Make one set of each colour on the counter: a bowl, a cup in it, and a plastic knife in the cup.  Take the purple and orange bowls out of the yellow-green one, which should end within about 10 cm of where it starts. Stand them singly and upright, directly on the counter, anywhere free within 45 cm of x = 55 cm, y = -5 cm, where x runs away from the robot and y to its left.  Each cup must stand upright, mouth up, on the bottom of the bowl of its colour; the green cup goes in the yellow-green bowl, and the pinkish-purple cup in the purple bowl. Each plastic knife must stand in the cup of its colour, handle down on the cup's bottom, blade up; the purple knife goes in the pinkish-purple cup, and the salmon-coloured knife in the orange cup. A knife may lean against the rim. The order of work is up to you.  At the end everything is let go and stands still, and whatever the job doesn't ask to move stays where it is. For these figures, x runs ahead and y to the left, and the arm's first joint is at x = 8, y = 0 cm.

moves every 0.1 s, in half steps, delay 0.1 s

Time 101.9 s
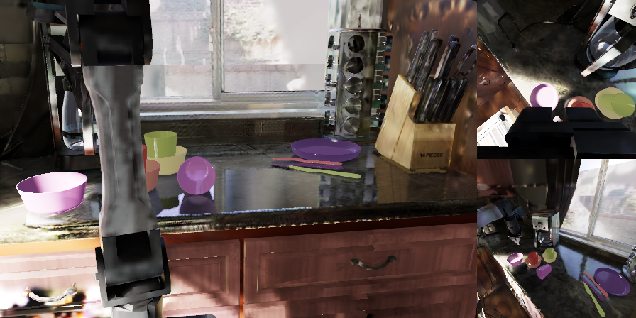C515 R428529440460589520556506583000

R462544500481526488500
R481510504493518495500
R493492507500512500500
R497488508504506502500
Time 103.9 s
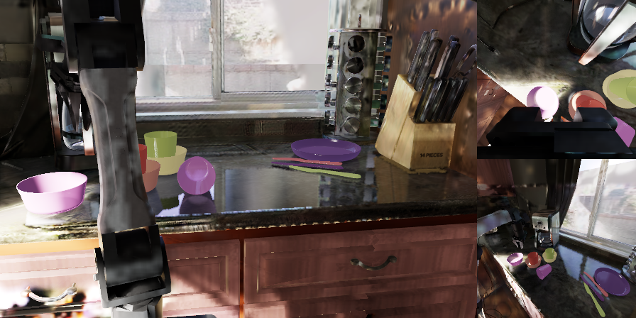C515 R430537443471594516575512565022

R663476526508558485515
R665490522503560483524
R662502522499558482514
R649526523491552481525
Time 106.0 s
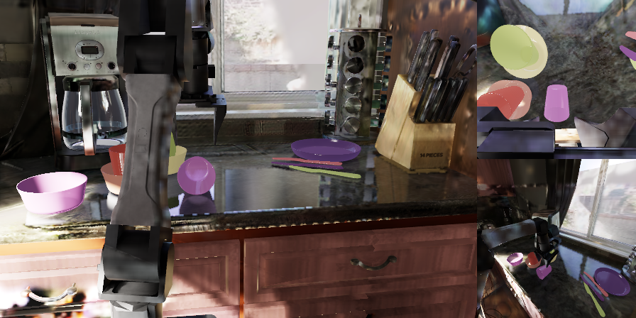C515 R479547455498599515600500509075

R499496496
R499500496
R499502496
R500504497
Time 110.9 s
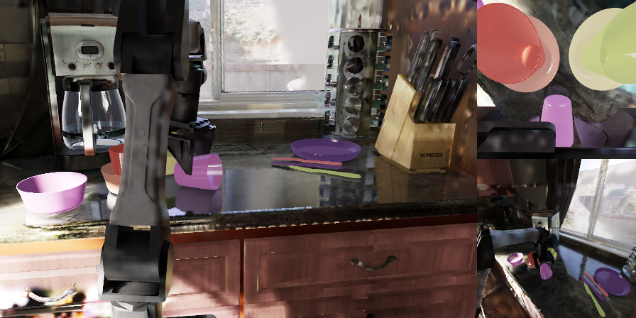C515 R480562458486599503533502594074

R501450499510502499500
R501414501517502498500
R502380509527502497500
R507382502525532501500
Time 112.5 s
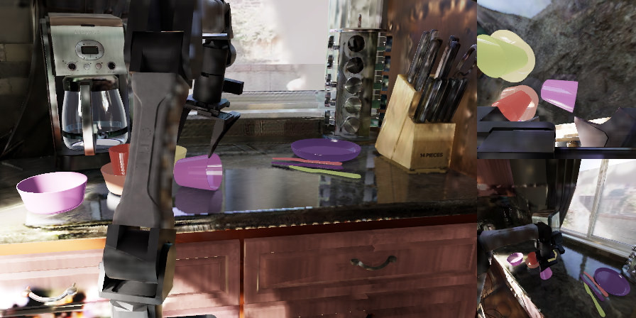C515 R478550450483598509591519463074

R495466513481644520500
R505466520479644519500
R512466522479646519500
R520468525481640518500
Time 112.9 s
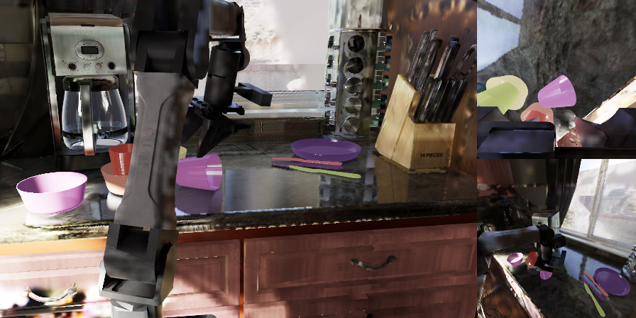C515 R477549453481598509546517413074

R526470525480636516500
R526468522485612514500
R523468516490590510500
R517470506495560507500
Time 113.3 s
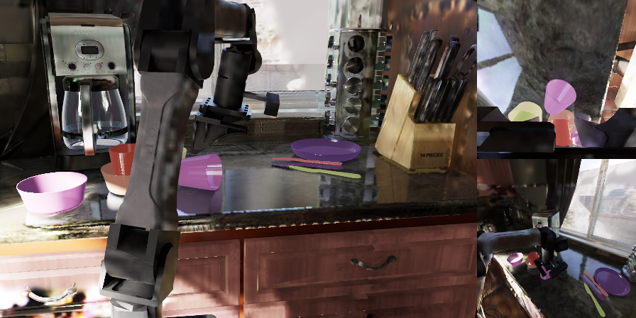C515 R480549458480598509488507401074

R511472498500536503500
R509472492503522500500
R507470490504514499500
R507468490506512497500
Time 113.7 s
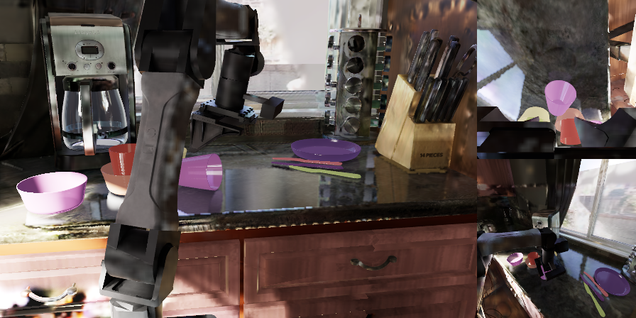C515 R481550459479598508472502404074

R509468492506510497500
R506472492506508497500
R504484496
R503496497
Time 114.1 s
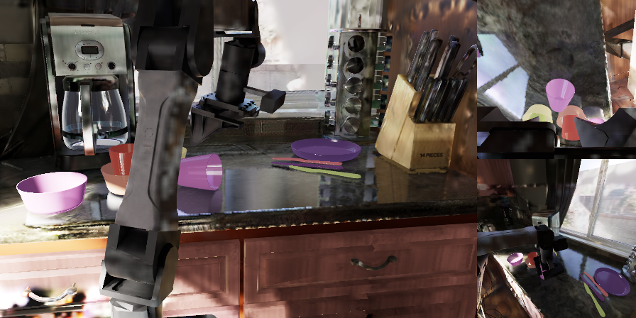C515 R482545458481597513467506406074

R501504499
R501504499
R500504500
R500504500
R500504500
R500504500
R500504500
R500504500
R500504500
R501522499493502501500
R503540497490506501500
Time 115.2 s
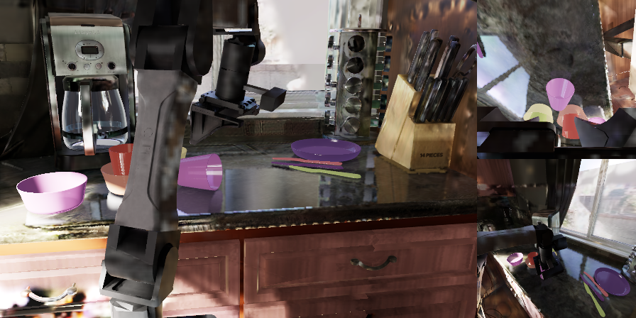C515 R482545458481597513467506406074

R504556496486508502500
R506562500487510501500
R507558505493508498500
R507556505493506498500
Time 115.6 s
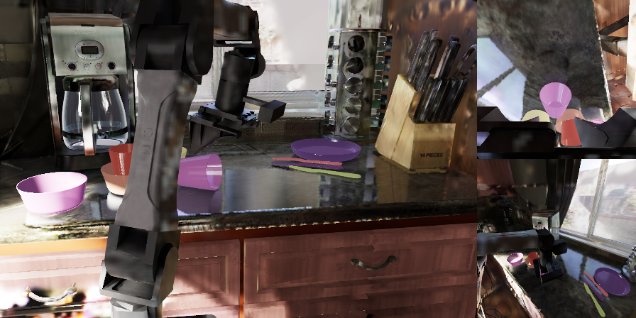C515 R482552457480598508464500407074

R506548503
R505542506
R504532504
R504522504
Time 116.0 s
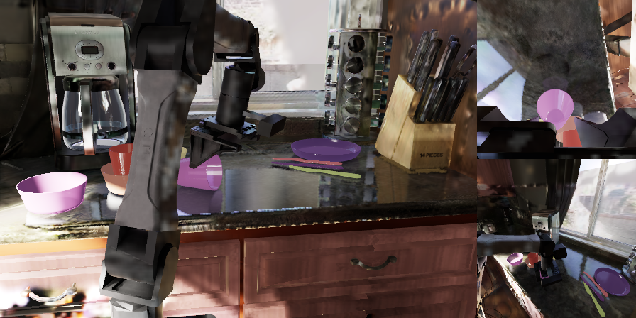C515 R482558456480598506462498407074

R504514507
R504512507
R504512507
R504512507
R503512506
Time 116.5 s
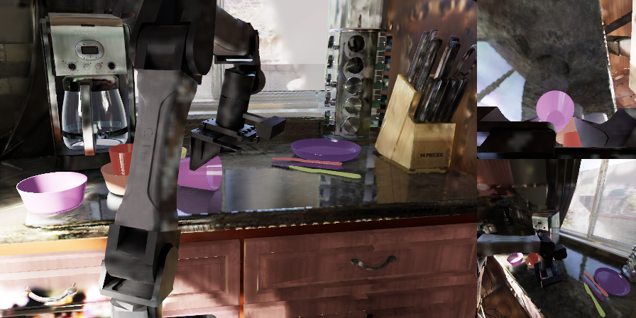C515 R482558457480598507462499408074

R501512501
R501508501
R499504501
hold
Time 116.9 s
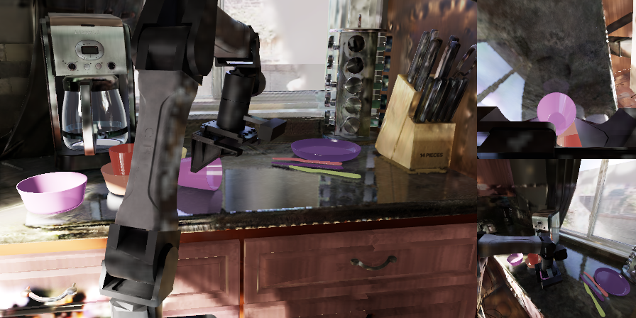C515 R483560457481598506462498408074

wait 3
R500500500501498501495
R500500500501498501495
R499500501501498501490
R499500499501498501490
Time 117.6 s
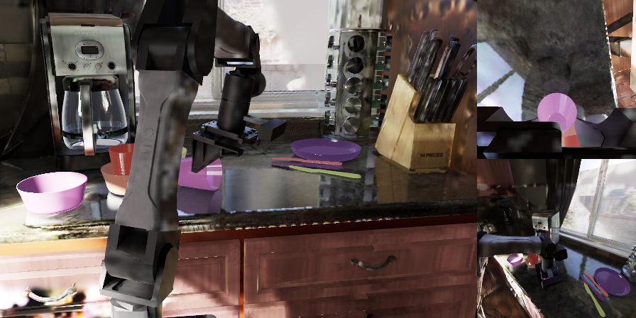C515 R483560457481598506461498408068

R499500499500500500490
R499500499500500500490
R499500499500500500495
R499500499500500500495
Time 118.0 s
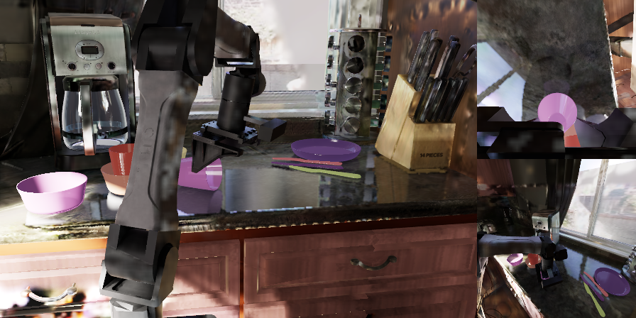C515 R483560457481598506461498408066

R499474499495500486495
R500450500490500471505
R504400510508502465500
R513360529535504467500
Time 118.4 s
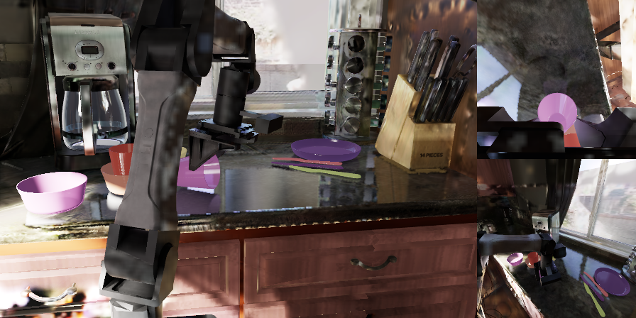C515 R481557456486599500463495407066

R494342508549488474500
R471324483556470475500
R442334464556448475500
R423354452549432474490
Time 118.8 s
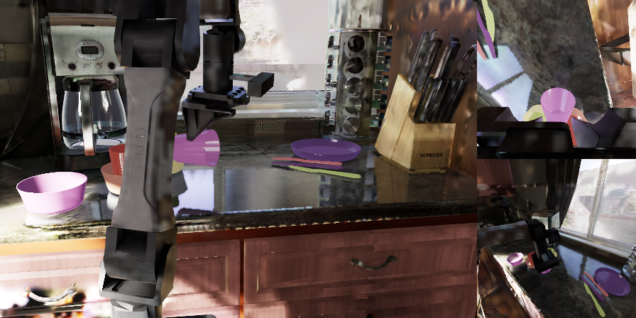C515 R478540457497598518471516406059

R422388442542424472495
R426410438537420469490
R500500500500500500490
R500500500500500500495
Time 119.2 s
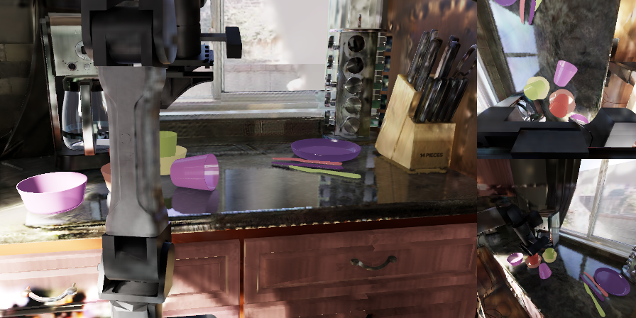C515 R465524449496593536508536407041

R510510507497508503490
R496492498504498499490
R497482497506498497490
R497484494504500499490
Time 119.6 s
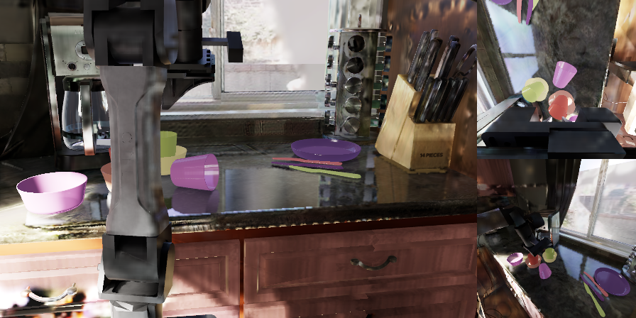C515 R466527451497594533506533406025

R497484494504500499490
R497484494504500499495
R499484496504500499492
R500484494504500499495
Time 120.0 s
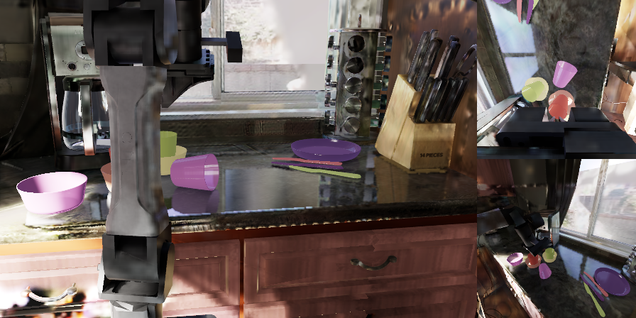C515 R466527451496594533506533406004

R502484496
R502484496
R501486499
R501488501
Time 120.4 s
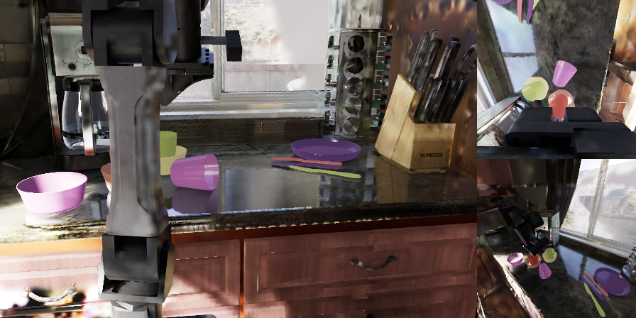C515 R466526450497594534506534406000

R501492501
R501496501
hold
hold
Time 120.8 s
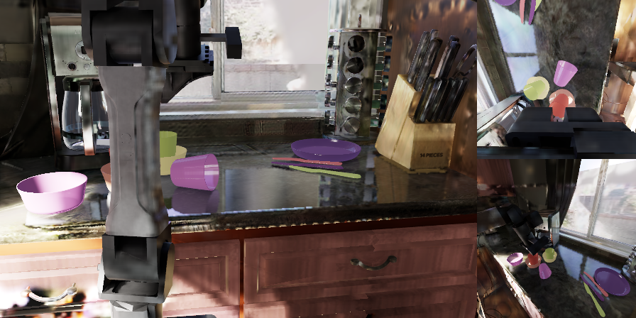C515 R466525450497594535506535407000

R508514509494508505513
R516528518488514511513
R524548526480522516527
R531566534474528522514
R531580537469530526525
